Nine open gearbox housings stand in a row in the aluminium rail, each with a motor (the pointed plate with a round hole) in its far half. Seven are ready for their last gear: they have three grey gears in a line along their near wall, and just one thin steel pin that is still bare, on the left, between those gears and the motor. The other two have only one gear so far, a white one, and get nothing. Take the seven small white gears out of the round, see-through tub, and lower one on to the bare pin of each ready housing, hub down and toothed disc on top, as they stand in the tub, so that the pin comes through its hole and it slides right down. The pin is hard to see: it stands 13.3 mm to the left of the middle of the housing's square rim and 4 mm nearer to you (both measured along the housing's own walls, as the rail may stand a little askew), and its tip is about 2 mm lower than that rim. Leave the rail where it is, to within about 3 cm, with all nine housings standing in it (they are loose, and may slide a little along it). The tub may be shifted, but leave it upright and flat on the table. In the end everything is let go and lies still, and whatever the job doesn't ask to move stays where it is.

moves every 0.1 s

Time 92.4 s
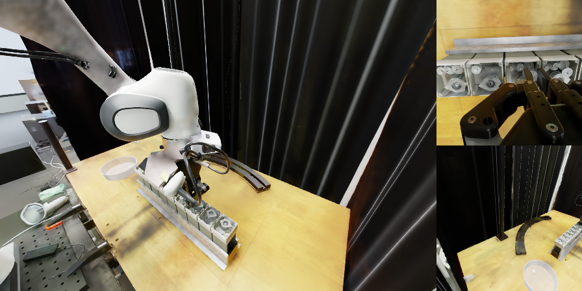C529 R476595332501600497424502565014e393451305

R500503503503498501490
R500501503503498501490
R500501503503498501490
R500500503503498501490
R500501503503498501490
R500501502502498501490
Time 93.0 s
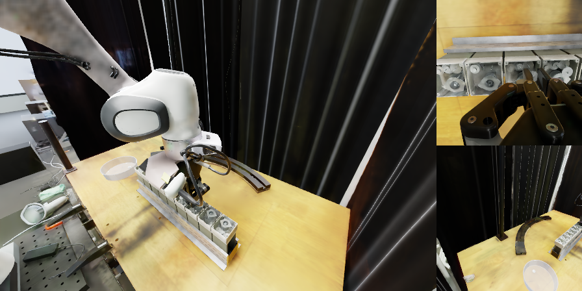C529 R477595332501600499423501564014e393452305

hold
hold
hold
hold
hold
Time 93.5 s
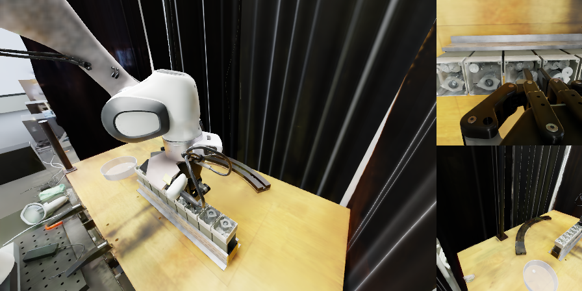C529 R477596332500600500422500563014e393452305

hold
R500501500
hold
R500502500
R500502500
R501502500
R501502500
R501503500
R501502500
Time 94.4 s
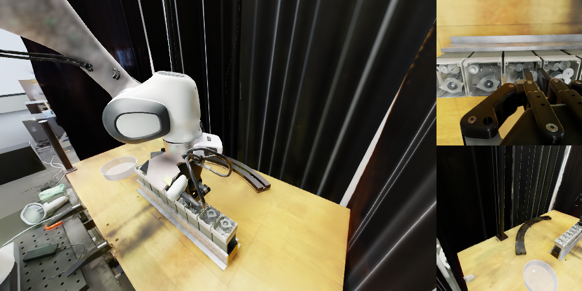C529 R477597332500600499422500563014e394452305

hold
hold
hold
hold
R500500500501500500514
R500500500501500500513
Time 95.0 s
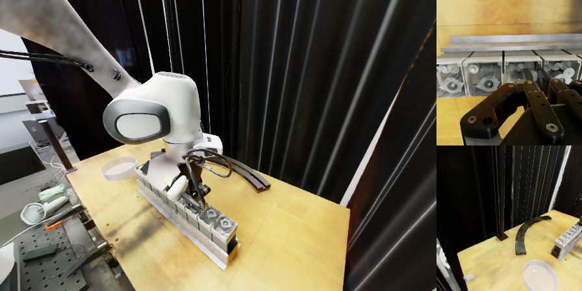C529 R477597332500600500422500563018e394452305

R500500500500500500513
R499500500500500500505
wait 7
R500495499
R499490499
R494480504
R488469509
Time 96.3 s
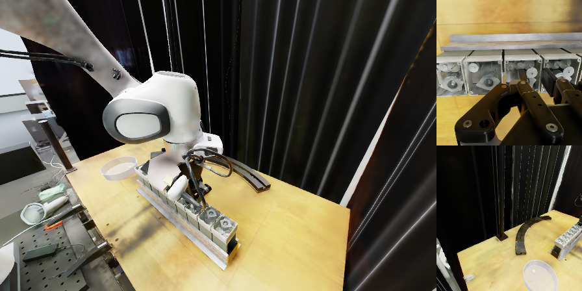C529 R477596333500600501422500563027e393452305

R468468525
R448470538
R432478547
R424485548
R423489546
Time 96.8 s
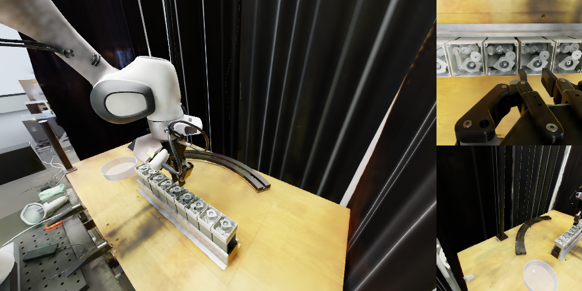C529 R464590349500600502422499562027e385448304

R426491543498502500500
R430492542498502500500
R432492542498502499500
R434493542
R435493543498502498500
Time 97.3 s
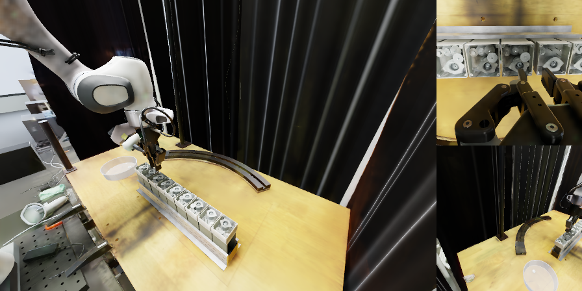C529 R436589371499600501422498562027e376446305

R436494543499502498500
R437494544
R438494544
R439495545499502498500
R441495548499502498500
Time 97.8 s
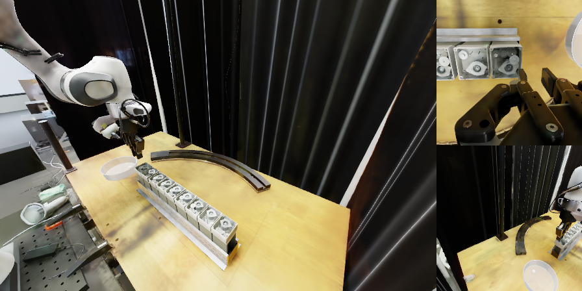C529 R411588390499600502422498562027e372446309

R442497550498502498500
R443502551498502499500
R443507552497502499500
R447522548496502499500
R451535546496502499500
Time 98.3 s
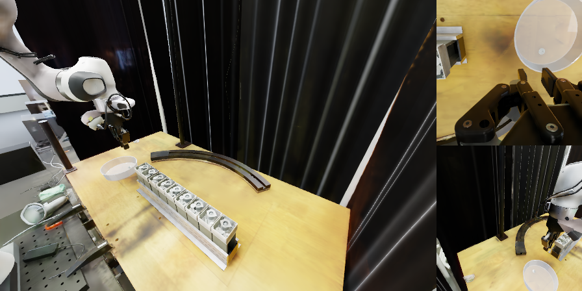C529 R390588408499600504422497562027e370448316

R464548535496502499500
R476557528497502499500
R489555519498502499500
R498550512498502498500
R504538508498502497500
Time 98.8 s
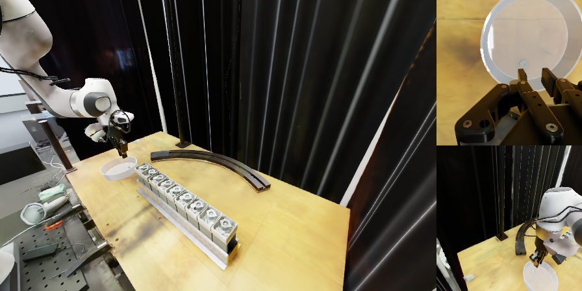C529 R378607417498600501422498562027e374458334

R505528506499502497500
R504517506499501497500
R504510504499501497500
R504504503499501497500
R504502502500501497500
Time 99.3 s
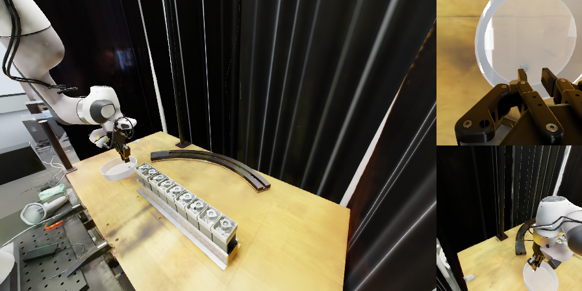C529 R378613418497600500422498563027e376462339

R504501502500501497500
R504501501499501497500
R504501500499501497500
R504501500499501497500
R503501500499501497500
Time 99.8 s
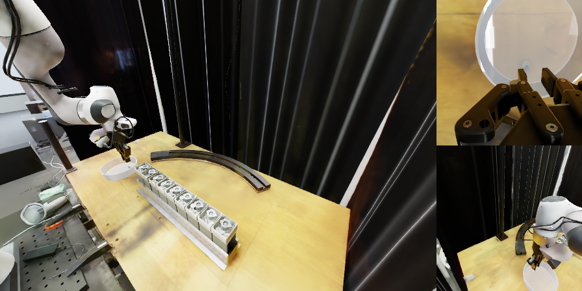C529 R379613418499600501422499563027e376462339

hold
hold
hold
hold
hold
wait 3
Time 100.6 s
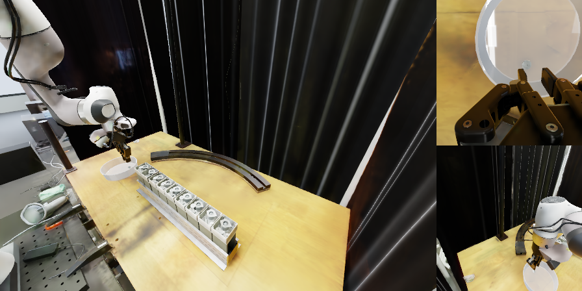C529 R379613418500600500423500563027e375462339

R500506499
R500513499
R500520499
R499525500
R499523503
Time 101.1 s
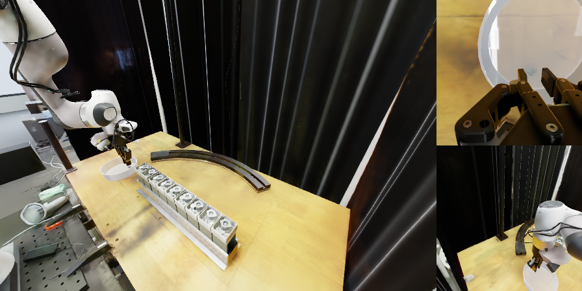C529 R379617417501600498423502563027e375464341

R498520505
R499513506
R499508506
R499505506503500500500
R499503505503500500500
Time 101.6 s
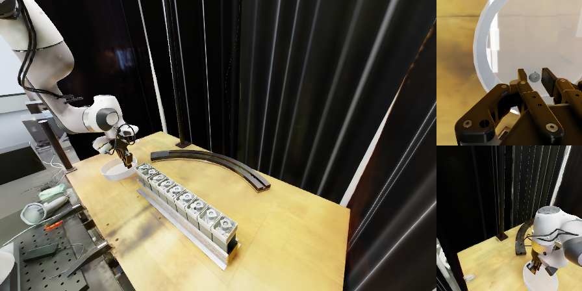C529 R379622417500600497423502563027e376467345

R499502505503500500500
R499502505503500500500
R499502505503500500500
R499503504503500501500
R499503503
R500503501
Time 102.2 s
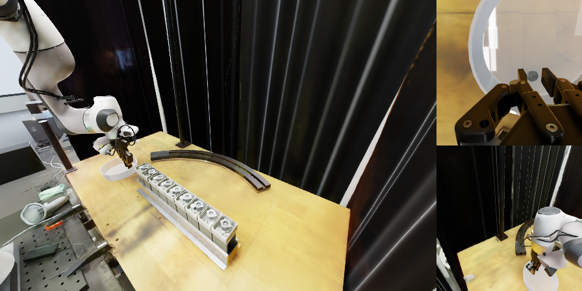C529 R379623418500600499422501563027e376468345

hold
hold
R500501501
hold
hold
hold
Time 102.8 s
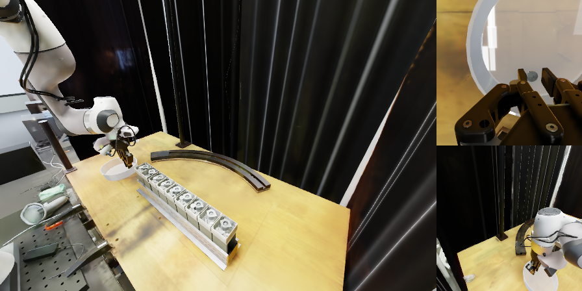C529 R379623418500600500422500563027e376468345

hold
hold
hold
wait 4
R499500499500500500473
R499500499500500500473
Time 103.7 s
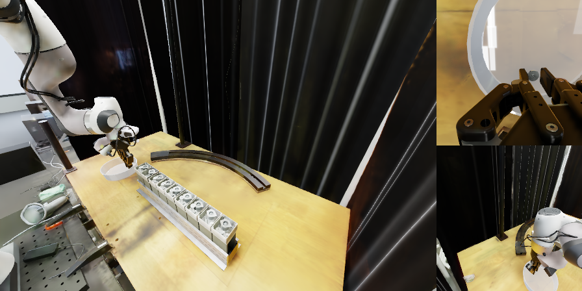C529 R379623418500600500423500563019e376468345

R499500499500500500477
R499500499500500500486
R499500499500500500486
R499500499500500500486
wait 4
R499494499
R499488499
R499473499
R499457498
R503436495
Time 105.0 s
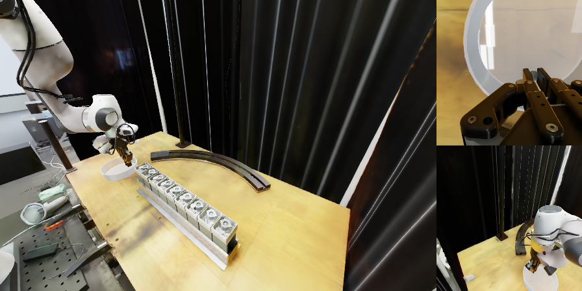C529 R378619420500600501423499563014e376466343

R506419490
R519414479
R529415468
R542433454
R551449444
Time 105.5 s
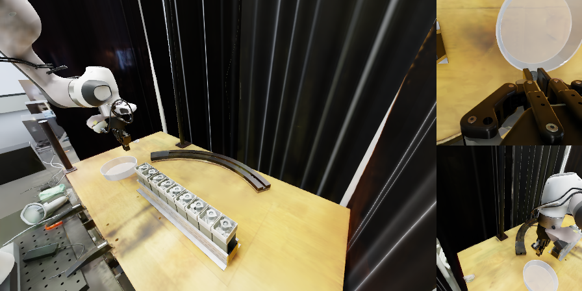C529 R387594415500600502423499563014e373453325

R556468438
R559481436
R559488437
R559491440
R558491443
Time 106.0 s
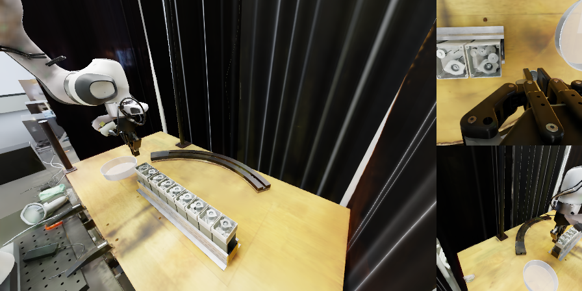C529 R410590393500600499423500564014e373447312

R559490445
R559490447
R559490448
R559491449
R559491450
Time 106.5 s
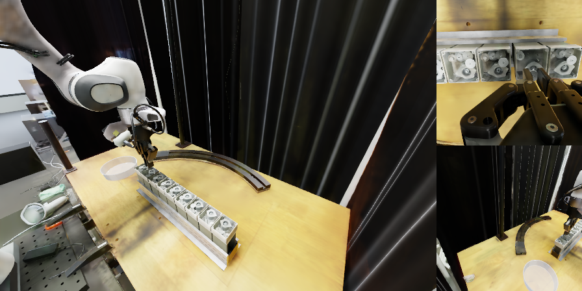C529 R430590374500600498423501564014e375446306

R559492451
R560492451
R561492452
R563492453
R566493454
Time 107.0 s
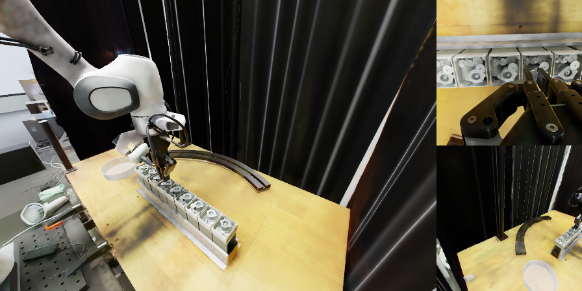C529 R451589353500600500423500564014e379446301

R567495455
R568498454
R568499454
R568500453
R569500453
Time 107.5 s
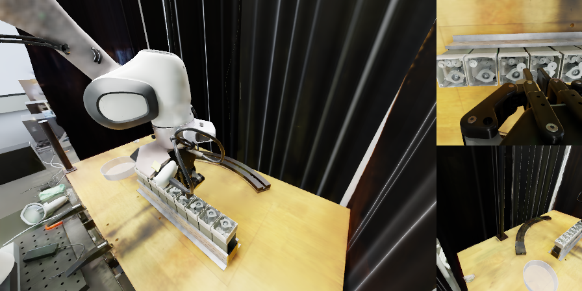C529 R476588331502600501423501564014e388449301

R564502458
R559505462
R548510471
R539515479
R527517488
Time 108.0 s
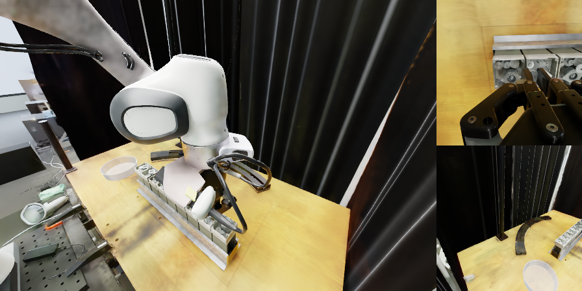C529 R493591317502600500423501564014e398454302

R518516495
R513512499
R511508501
R510503502
R510501502
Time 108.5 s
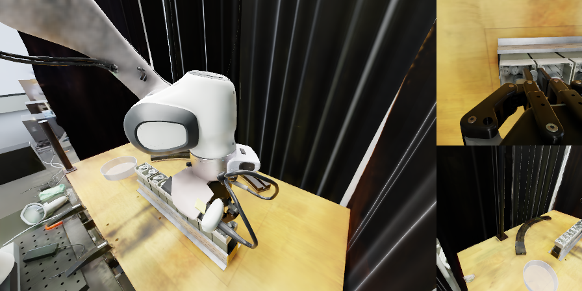C529 R494596316500600499423500564014e403457304

R509500502
R509500502
R509500502
R509500502
R509500502
R509499502
R508499502
R505499501
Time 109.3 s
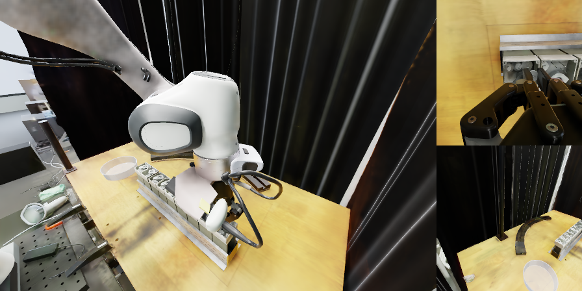C529 R497596316501600500423501563014e404458304

R502499500
hold
R498499500
R497499500
R497499500
